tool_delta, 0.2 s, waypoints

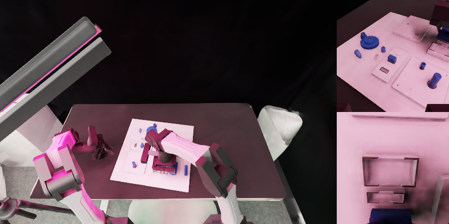R 21 837 360, 0 100 0, 14 0 99, 54. L -296 806 428, 81 48 35, 40 0 -92, 28. Camera 882, -1 76 65, 100 1 0

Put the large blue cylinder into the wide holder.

R504503460492511499460 L500500500500500501501
